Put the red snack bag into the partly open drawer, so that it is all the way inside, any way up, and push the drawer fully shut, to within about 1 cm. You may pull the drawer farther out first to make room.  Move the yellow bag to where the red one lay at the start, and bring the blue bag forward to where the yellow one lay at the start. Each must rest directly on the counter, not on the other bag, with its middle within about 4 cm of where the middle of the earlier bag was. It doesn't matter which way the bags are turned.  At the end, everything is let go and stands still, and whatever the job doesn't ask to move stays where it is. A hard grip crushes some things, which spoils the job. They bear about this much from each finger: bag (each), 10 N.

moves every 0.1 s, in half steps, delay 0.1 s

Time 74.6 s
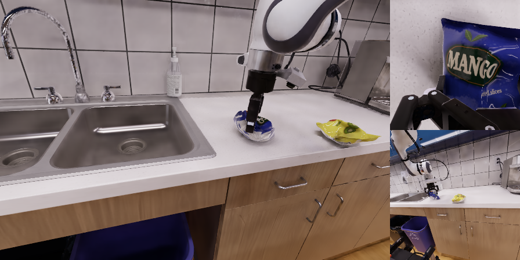C527 R543559377500600500462500408087e605437293

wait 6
R499494497
R499490497
R499478495
R500466493
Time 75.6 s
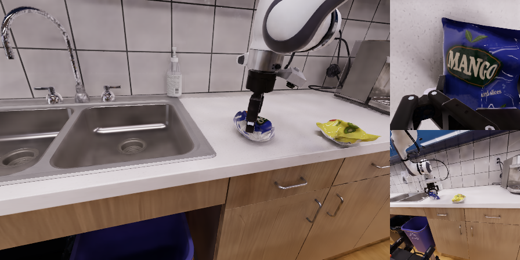C527 R543559378499600500462500408087e605436292

R498434492
R500408488
R498382487
R498368487
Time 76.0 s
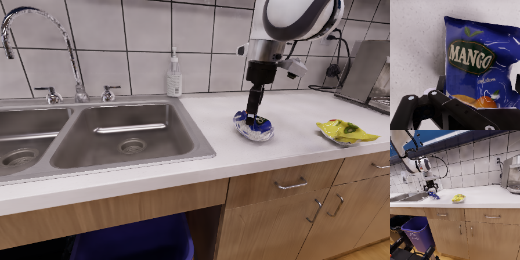C527 R542549378501600502461502408087e605433289

R491366495
R482370503
R485410502495496501500
R488452497493496503500
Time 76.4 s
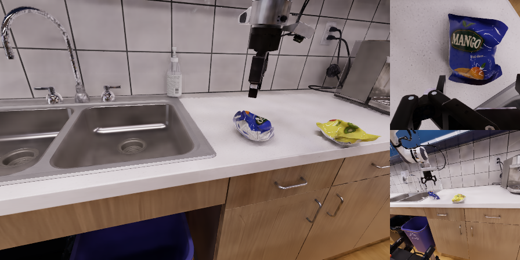C527 R541530379502600503461503408087e604429283

R492486493493496503500
R493502491492496505500
R493504491492496505500
R493504491494496506500
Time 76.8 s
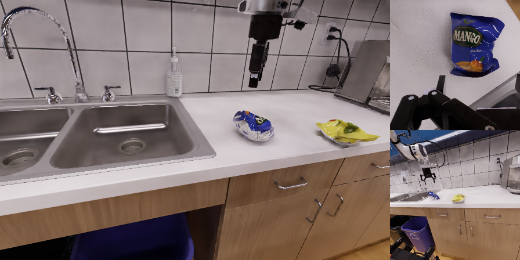C527 R540528379502600502461503408087e604428283

R494502494495498504500
hold
hold
hold
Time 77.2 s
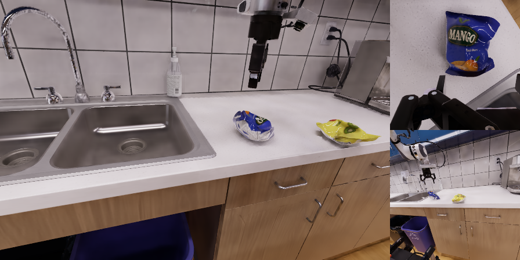C527 R540528378500600500462500407087e604428283

hold
hold
hold
hold
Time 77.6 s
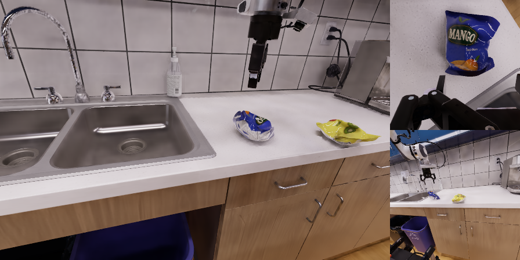C527 R539528379500600500462500407087e604429283

hold
hold
hold
hold
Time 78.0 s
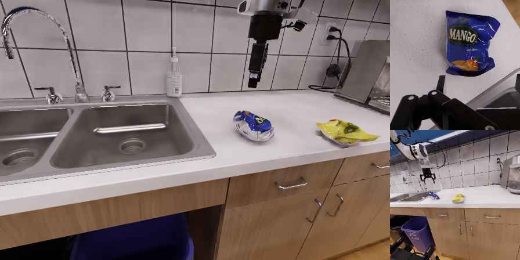C527 R540528379500600500462500408087e604429283

hold
hold
hold
hold
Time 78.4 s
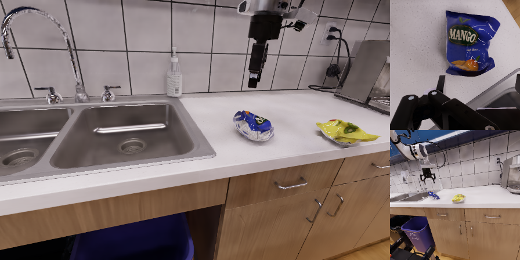C527 R540528379500600500462500408087e604429283

hold
hold
hold
hold
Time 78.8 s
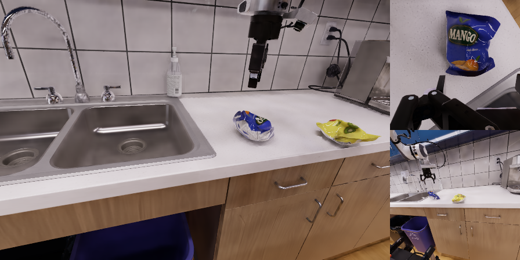C527 R540528379500600500462500408087e604429283

done
